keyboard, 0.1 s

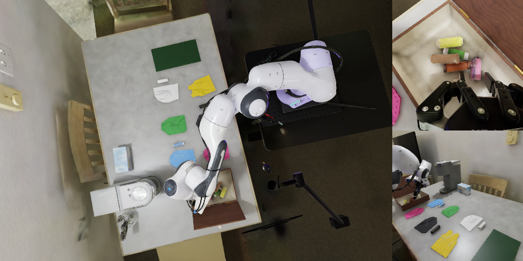R 49 1382 -195, 46 87 -19, -49 6 -87, 44. Camera 1414, 0 99 10, 100 0 0

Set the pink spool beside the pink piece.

> x10
